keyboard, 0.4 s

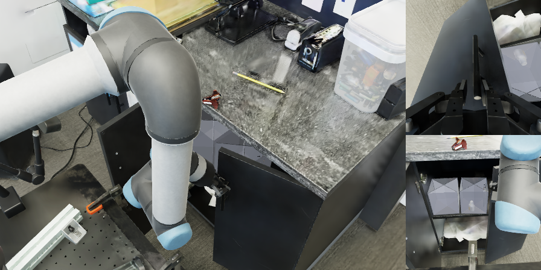R 59 937 659, 52 82 23, -40 0 91, 22. Camera 1179, 0 74 68, 100 0 0

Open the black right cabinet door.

> a7 r1 s22 q5 x1
